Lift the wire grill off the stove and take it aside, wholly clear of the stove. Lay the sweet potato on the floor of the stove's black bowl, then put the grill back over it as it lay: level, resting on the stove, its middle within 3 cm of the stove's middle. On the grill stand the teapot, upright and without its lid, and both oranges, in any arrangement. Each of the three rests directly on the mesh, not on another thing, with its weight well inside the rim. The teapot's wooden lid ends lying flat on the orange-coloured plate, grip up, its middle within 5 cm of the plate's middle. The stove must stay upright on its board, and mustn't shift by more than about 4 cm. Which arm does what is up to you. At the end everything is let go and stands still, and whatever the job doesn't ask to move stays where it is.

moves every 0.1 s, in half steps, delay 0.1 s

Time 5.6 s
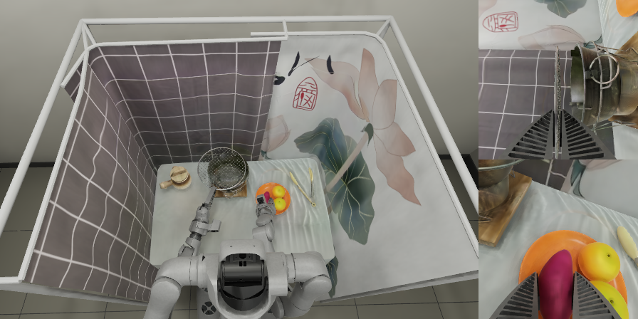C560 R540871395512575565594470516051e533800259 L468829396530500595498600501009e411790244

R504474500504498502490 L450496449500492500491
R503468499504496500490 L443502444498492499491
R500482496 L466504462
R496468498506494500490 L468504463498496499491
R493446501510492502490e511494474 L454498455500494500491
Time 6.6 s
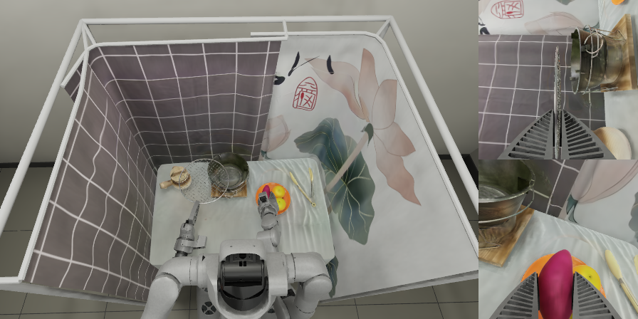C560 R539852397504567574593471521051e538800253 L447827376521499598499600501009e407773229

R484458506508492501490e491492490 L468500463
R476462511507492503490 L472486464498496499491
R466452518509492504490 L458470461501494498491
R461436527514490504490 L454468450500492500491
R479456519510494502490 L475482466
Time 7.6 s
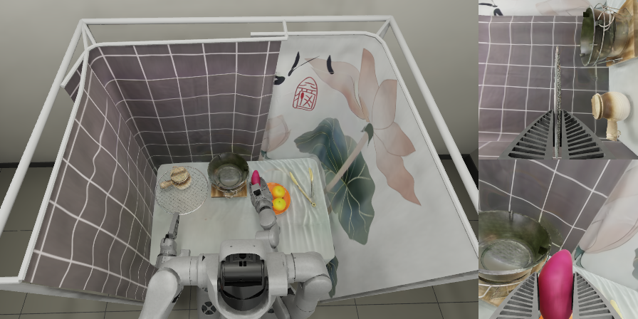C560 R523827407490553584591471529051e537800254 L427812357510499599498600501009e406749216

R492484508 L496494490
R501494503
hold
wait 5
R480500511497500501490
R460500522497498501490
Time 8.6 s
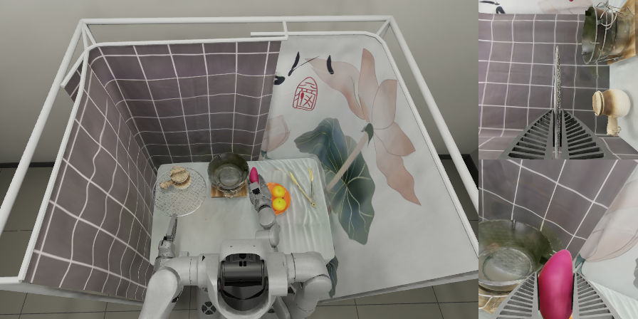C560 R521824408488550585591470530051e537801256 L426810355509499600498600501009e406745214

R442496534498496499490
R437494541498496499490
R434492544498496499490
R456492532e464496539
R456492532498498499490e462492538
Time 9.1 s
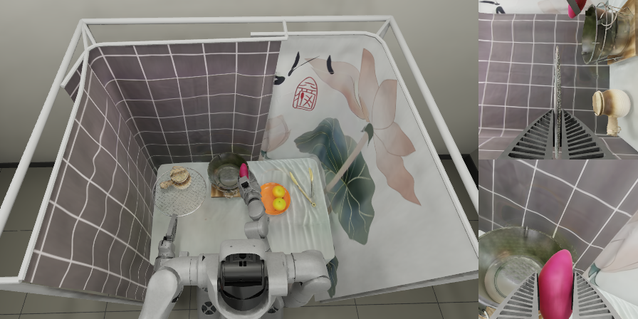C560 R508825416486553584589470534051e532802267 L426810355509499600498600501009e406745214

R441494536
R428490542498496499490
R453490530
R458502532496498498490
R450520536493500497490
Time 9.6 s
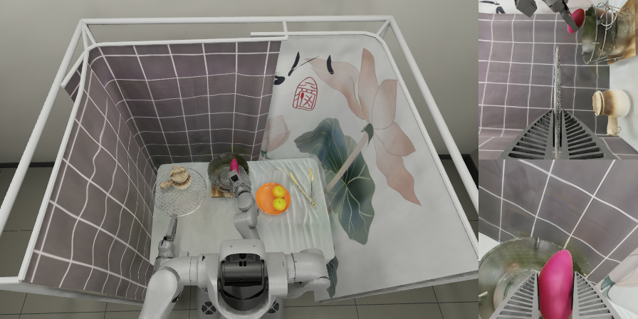C560 R495826423484555582588470537051e524800276 L426810355509499600498600501009e406745214

R444522540491500496490
R461538531489502495490
R481552525487504495490
R489554517487504495490
R492554514487506495490
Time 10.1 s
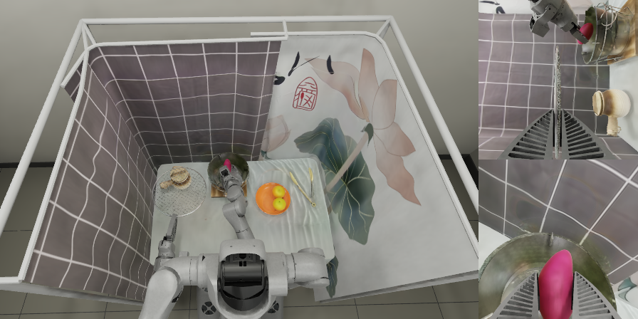C560 R486837429487564576587471540051e517795286 L426810355509499600498600501009e406745214

R495560513488506493490e492490540
R494552508489504495490e501496535
R508540508494504493490
R508518506497502497514
R498500506500500500512
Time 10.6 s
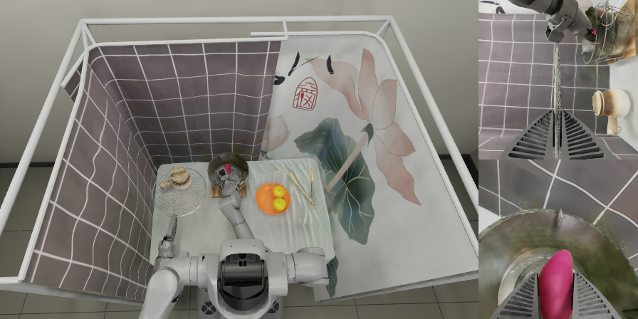C560 R486851430492571570587471539051e515794293 L426810355509499600498600501009e406745214

R498476504504500502509
R501460498507498503500e523518497
R510434487513496505500e543534479
R531418483519496506500
R533412477520494509500
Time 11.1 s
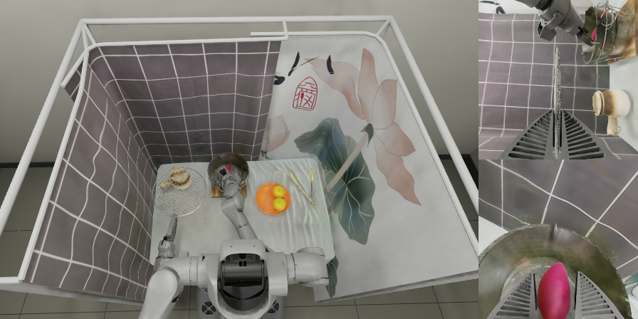C560 R487838430487564576587471539060e520798290 L426810355509499600498600501009e406745214

R537414474520492509500
R530434480516494504505
R520454484512496503505e518508467
R506476490506498500500e501500477
R500494494
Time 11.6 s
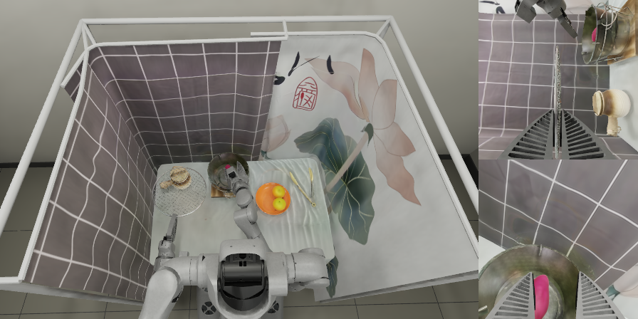C560 R493823426481554582587470539064e529803282 L426810355509499600498600501009e406745214

hold
hold
hold
R510500491499500502500
R522500483498502504500
R541504476498504504500 L516506513500502500491
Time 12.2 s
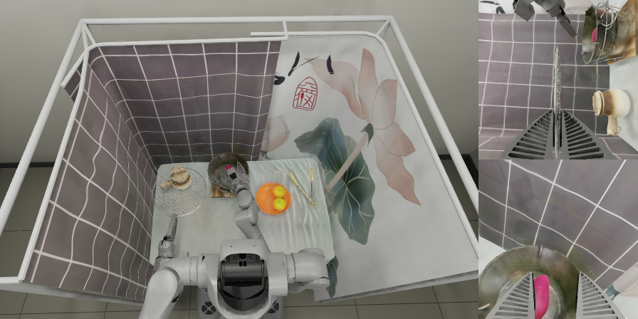C560 R493822424480553582587471539064e529803280 L426810355509499600498600501009e406746214

R549508471498506504500 L531512528500504500491
R548510468498504504506e504496454 L547514543500506500491
R543508470498504504506e500494454 L551514550501508503491
R541506469 L554512553503508503491
R527504483 L531508535
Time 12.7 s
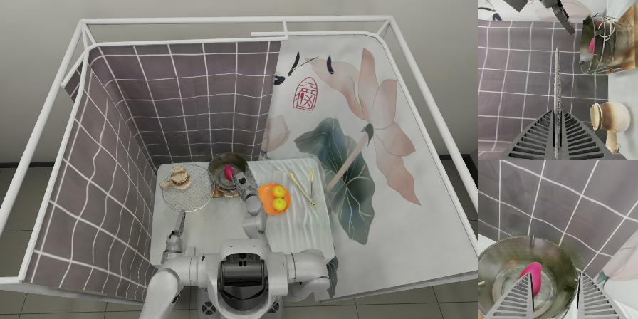C560 R504823417481553583590475536069e532802270 L437814364515500599499600500009e406755218

R529504484499502502500 L529510534502504501491
R535502480498504504500e495492470 L541518541501506503491
R539504473e496490464 L553518550501506503491
R525504482 L532510537
R527504483498504504506 L530508537504504502491
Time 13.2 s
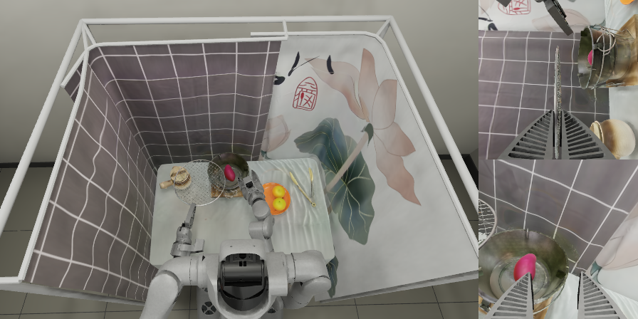C560 R511823412482553583591477535069e532801264 L447817372519500598500600500009e407766224

R535504480498504504506 L541518543501506503491
R537504474498504504500 L552520552501506503491
R524504484 L532508537
R522506483499502502500 L529508538503504503491
R530506480498502504500 L542516544501506503491
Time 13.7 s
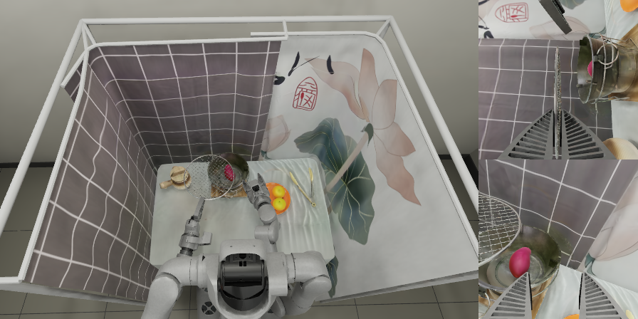C560 R518824408483553583592480533075e534800258 L457821381523499597499600501009e408776231

R536508476 L552518552502506501491
R522506483e499490476 L532510537
R520508483499502502505e497490475 L532510537501504503491
R529508482498504504505 L545516543501506503491
R535510478498504504500 L554516551502508501491
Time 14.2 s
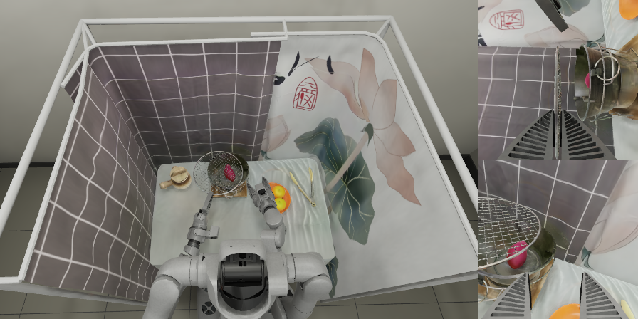C560 R525825403483554582593483531078e534798252 L468825391528499596499600501009e411786239

R523506486 L535510536
R525512482499502502500 L528524531
R533518477500504504500 L534546532501504503491
R528516479 L523534527
R531518478498504504505e517492475 L509528515
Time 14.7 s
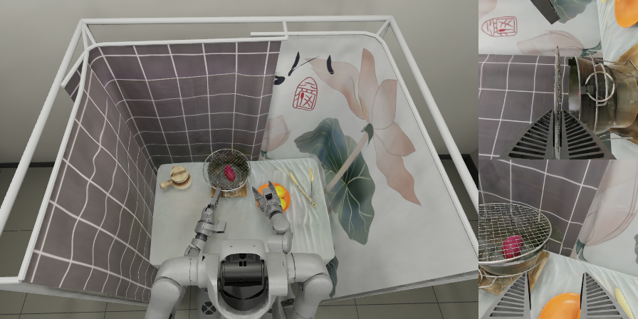C560 R531828399483553583594485529079e535795246 L476832398531499595499600501009e414793248

R539520475498504504505e521492472 L505536504
R544528473499504502506 L505528504499502502517
R538532472498504504500 L505508504501502503517
R537536474497506503500 L497500481502500501517
R534536475497506503500e513486475 L488502460500500500505
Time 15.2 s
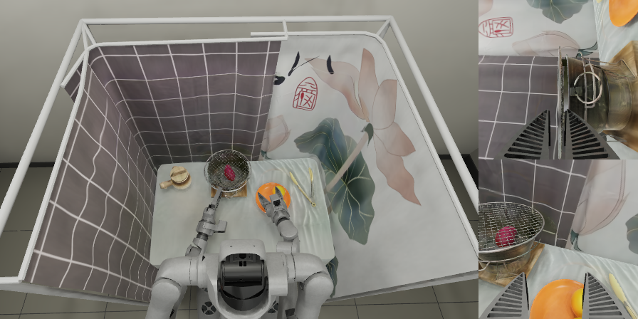C560 R539833393483553583596489527085e537792240 L476836398531498595499600502024e414795250

R533534477498504504500e519490475 L470508457494498493508
R533536477498504504500 L456510464490494483507
R528536479498504504505 L455510483485492474509
R527534481498504504505 L454508500483490469507
R529532482499504502505e520494483 L454506511483490467509
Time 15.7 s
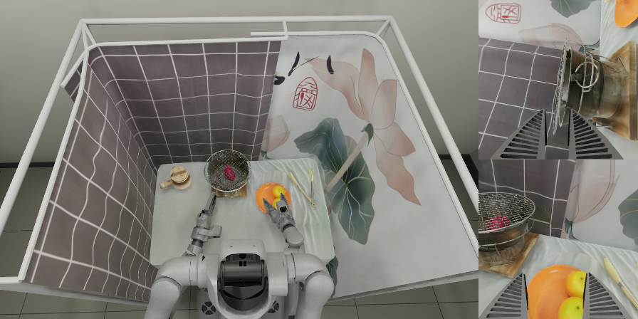C560 R547842388484554583597493523089e539789235 L466837392525501597517598494037e412790243

R527532481498504504500e527496483 L456506512483490467507
R527532481 L455506514483490469509
R524530484499502502500 L455506514485490468506
R523528486 L456506512485490468509
R521526485499504502500 L456508512483490467507
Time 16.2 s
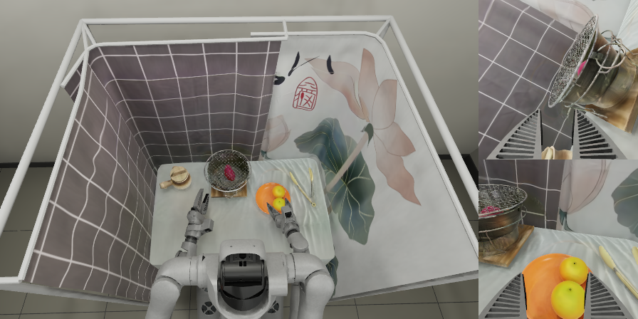C560 R552848384484554583598495522091e542788232 L454838396518508598543589485049e412789241

R520524484498504504500e517496490 L455504514483490467509
R521524485e524498490 L455504514483490469506
R522522488498502499505 L455504514485490470509
R519518491499502502505 L452508512483488469507
R516514494 L451510514483488467509
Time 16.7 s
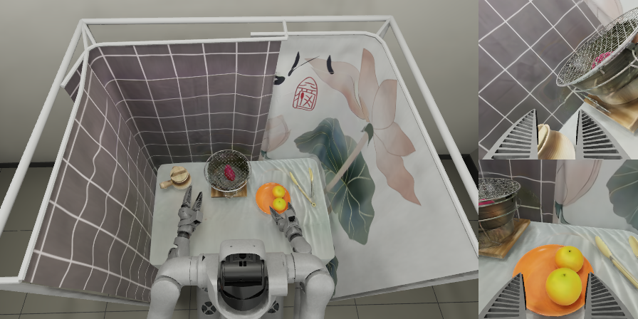C560 R556854381485554583598498520094e544787230 L442838399512517598569570479062e413788239

R511512494 L453508515483488467507
R509510495e514498493 L452508517483490469509
R509508495e516498494 L452506517483490469507
R511508494498502499500 L453508519483488467513
R512508496 L455510520483488467511
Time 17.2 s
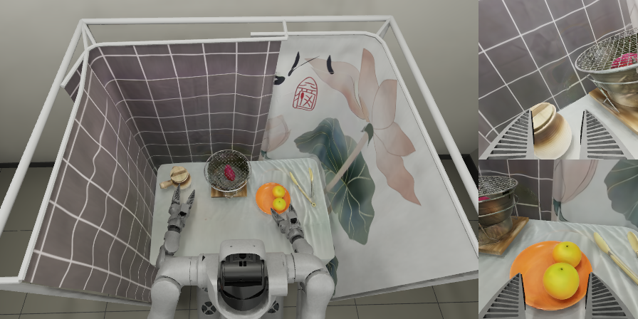C560 R557856380484554583598499519095e546787230 L430840402509529595588543478077e415789239

R512508496 L457516521485488468519
R510508496 L464518519486490470515
R508504497 L477514514489494480508
R507504499 L480514511491496485516
R507504499 L483512510492496484515
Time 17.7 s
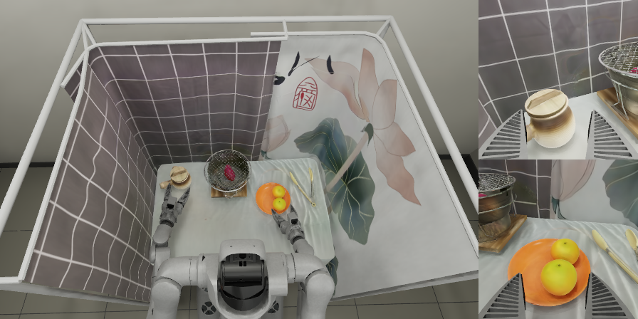C560 R559857379485555582598499519095e546786229 L420843406509537592597518483104e416792243

R507502499 L483514510491494485509
R506502500 L487514510494496489500
R504502500 L491510507496498490500
R504502500e512500496 L494508504496498494500
R504500500500502500500e512500496 L497508503496498494507
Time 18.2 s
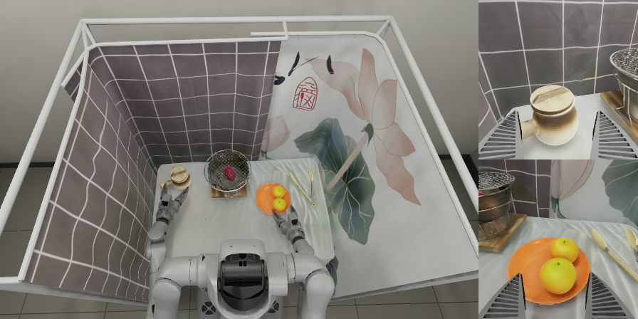C560 R559858379485555582598499519095e546786229 L417845408510540591599508486112e416794246

R505502498 L496508505496498494507
R503502499 L493508506496498494500
R501502498 L491510505495498491500
R500502500 L494508504496500494500
L499508502
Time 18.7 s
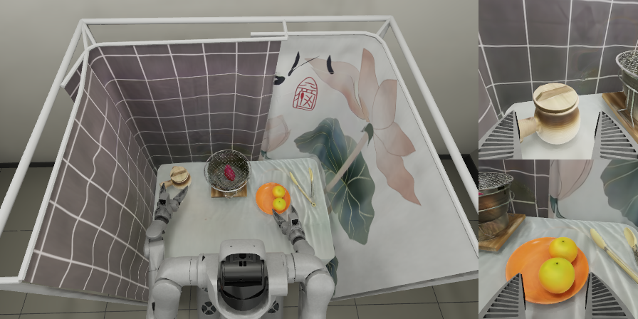C560 R560858379485555582598499518095e547786229 L415845409510542590599503487118e416795248

L502506501
L503504499
L502504501
L502504501
hold
hold
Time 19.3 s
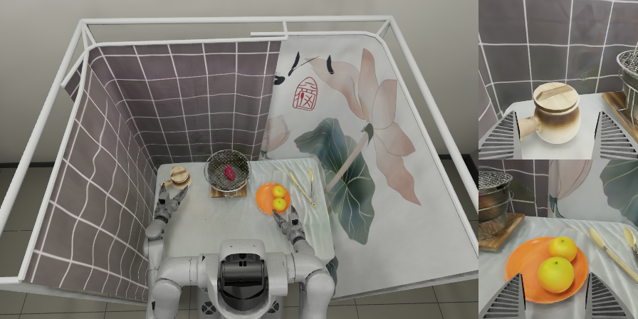C560 R560858378486555582598499518095e548787229 L415846409511542590599502487118e416795249

hold
R498514514 L502508512
R496528531 L503516523
R494538550 L504524543
R494542560 L502528557
R496528546 L500516546
